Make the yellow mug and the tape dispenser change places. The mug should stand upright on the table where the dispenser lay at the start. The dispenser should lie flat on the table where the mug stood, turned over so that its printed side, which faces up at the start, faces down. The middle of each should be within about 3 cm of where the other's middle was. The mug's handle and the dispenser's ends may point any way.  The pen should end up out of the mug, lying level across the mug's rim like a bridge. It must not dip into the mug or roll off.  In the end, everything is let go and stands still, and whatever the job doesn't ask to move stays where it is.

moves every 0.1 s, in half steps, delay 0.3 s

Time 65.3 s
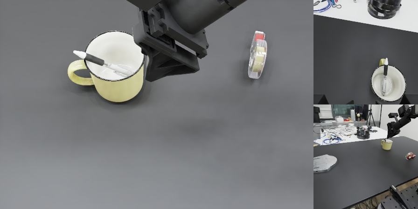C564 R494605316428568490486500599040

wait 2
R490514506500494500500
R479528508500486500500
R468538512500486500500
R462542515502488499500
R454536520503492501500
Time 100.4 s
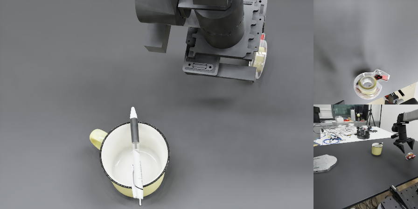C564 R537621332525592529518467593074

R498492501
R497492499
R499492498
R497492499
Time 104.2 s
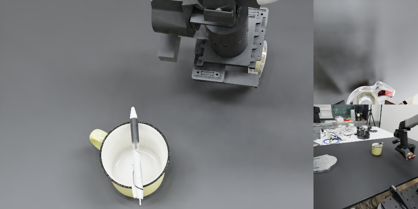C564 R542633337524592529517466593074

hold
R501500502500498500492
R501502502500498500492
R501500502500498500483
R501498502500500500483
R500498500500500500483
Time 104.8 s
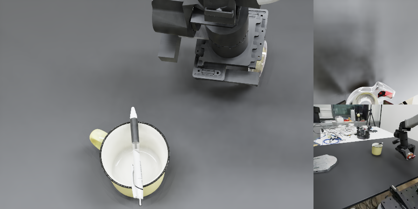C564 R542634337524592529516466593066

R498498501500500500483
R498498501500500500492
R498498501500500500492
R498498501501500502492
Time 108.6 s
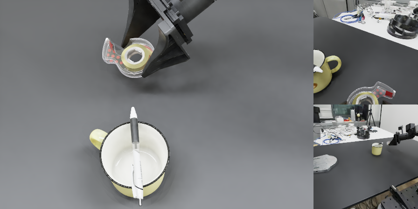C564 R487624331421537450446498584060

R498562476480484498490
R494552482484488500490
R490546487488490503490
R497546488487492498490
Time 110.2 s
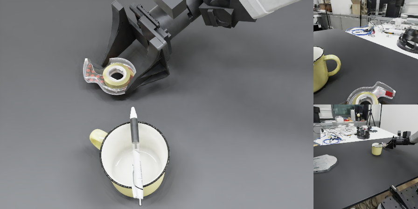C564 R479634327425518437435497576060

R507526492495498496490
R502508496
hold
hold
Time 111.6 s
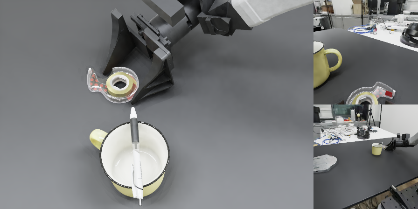C564 R480639326426518435434502575075

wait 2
R501488502
R502474503
R509454508502502503500
R515436514
R531406529503508505500
R539376547505512509500
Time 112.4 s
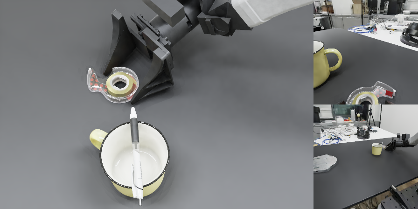C564 R480639326426518435434502575074

R546352559507514512500
R547340565510516513500
R533378545509510511500
R519424521507506508500
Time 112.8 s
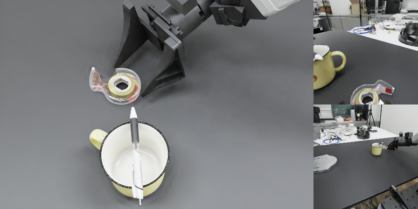C564 R486633329424519437437504577074

R513466499
R514486492
R509482492
R508476493
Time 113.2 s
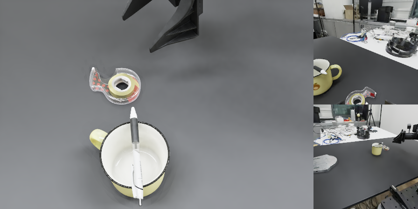C564 R490617338420516443442498581074

R504474495
R500472500
R498478501
R499492498
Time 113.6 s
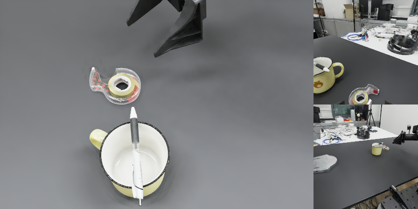C564 R491618337420517443442500581074

R501506497
R501510497
R501508497
R499506498
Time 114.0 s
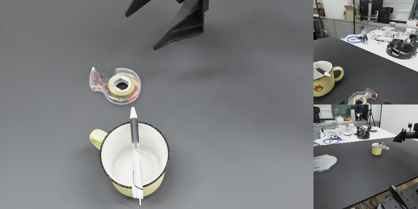C564 R491614337420516443442497581074

R499506498
R499504498
R499504498
R499504498
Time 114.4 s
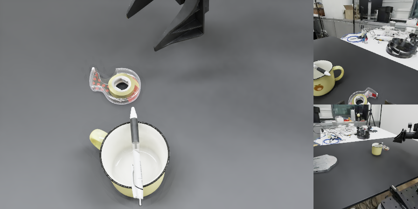C564 R491614337419517443442497581074

R499504498
R500504500
R500504500
R500504500
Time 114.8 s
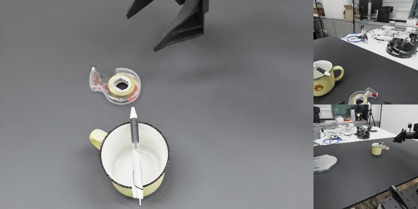C564 R491614337419517443442497581074

R500504500
hold
hold
hold
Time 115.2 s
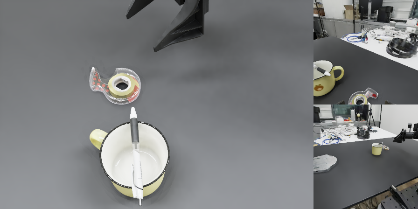C564 R491614337419517443442497581074

hold
hold
hold
hold
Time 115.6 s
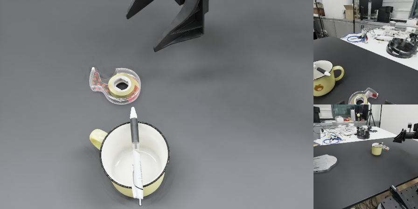C564 R491614337419517443442497581074

done
